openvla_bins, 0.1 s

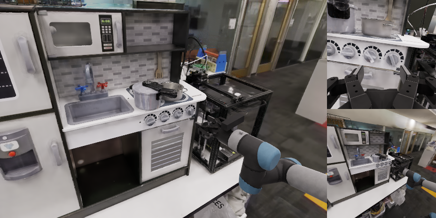R 171 54 809, -55 -34 76, 83 -34 45, 63. Camera 920, 4 -87 -48

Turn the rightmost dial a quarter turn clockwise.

125 125 141 137 135 121 90
